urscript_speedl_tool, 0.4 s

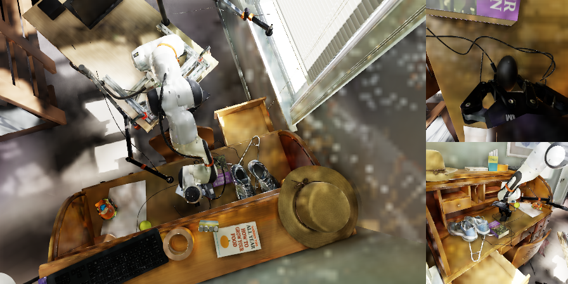R -108 1455 -28, -5 100 -1, 33 0 -94, 58. Camera 1642, 0 98 18, 100 0 0

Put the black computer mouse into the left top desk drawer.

speedl(in_tool([0.071, -0.013, -0.155, 0.00, 0.00, 0.00]), a=5)
rq_move(202)
